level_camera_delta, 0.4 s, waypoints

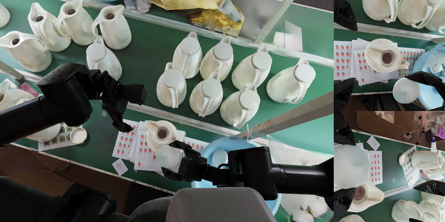R -5 790 32, -69 67 28, 31 -9 95, 77. L -108 746 169, 36 91 -20, -25 -11 -96, 92. Camera 1035, 0 97 25, 100 0 0

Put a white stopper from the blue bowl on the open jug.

R474481561504514514481 L500500500500500500501
